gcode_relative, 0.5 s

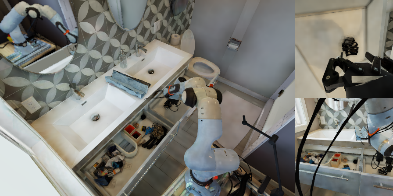R 596 -409 -191, 23 2 -97, 97 -3 23, 84. Camera -9 426 1043, 48 -43 -76, -67 -74 0

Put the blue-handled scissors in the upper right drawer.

G91 G1 X-23.9 Y76.7 Z32.2 A0.2 B0.0 C0.2 S59.5
